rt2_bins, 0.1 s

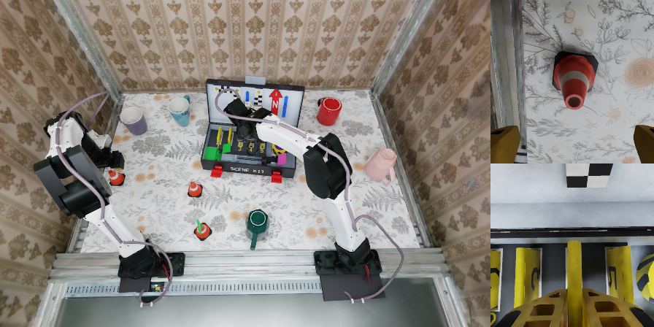R 437 -17 93, 53 -7 -84, -13 -99 0, 7. L 295 482 95, -1 -1 -100, 14 -99 0, 77. Camera -159 8 901, 51 0 -86, -1 -100 -1

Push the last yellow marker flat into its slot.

0 128 128 128 128 128 128 255 128 128 128 128 128 128 43
